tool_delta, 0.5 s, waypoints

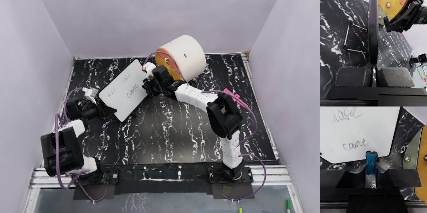R -64 837 599, -59 60 55, 70 4 71, 21. L -243 854 491, 71 27 65, 66 -56 -50, 5. Camera 955, -1 86 51, 100 1 0

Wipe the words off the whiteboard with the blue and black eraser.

R578502506509539490479 L499500500500499499495
